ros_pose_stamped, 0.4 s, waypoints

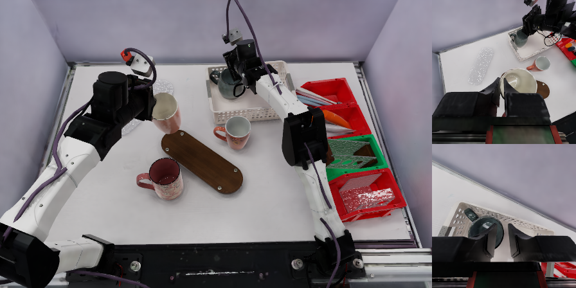R 648 -87 102, 83 19 -52, 35 -91 23, 26. L 369 166 276, 85 -32 -42, -35 -94 0, 9. Camera -173 2 946, 52 -1 -86, -1 -100 0
right_pose: {position: {x: 0.6477, y: -0.0874, z: 0.1022}, orientation: {x: 0.845, y: 0.213, z: 0.491, w: 0.012}}
right_gripper: {position: 0.0259}
left_pose: {position: {x: 0.3689, y: 0.1661, z: 0.2763}, orientation: {x: 0.829, y: -0.149, z: 0.531, w: 0.096}}
left_gripper: {position: 0.0094}

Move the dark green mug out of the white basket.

right_pose: {position: {x: 0.6472, y: -0.0884, z: 0.0815}, orientation: {x: 0.852, y: 0.216, z: 0.477, w: 0.015}}
left_gripper: {position: 0.0000}
